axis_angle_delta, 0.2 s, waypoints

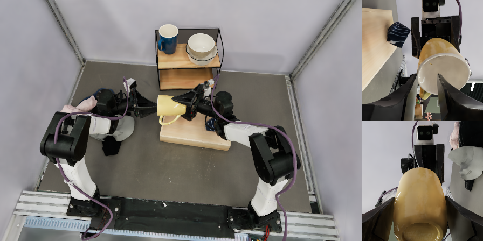R 377 23 214, 38 92 -3, -3 -2 -100, 74. L 372 107 190, 35 -94 0, 1 1 100, 30. Camera -83 -14 921, 48 1 -88, 7 -100 2

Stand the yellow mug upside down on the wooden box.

right position: -0.3 -0.6 -0.5; rotation: -1.00 -0.05 -0.02 13.2; gripper: 3.3
left position: -2.8 4.7 1.7; rotation: 0.20 0.79 -0.57 1.3
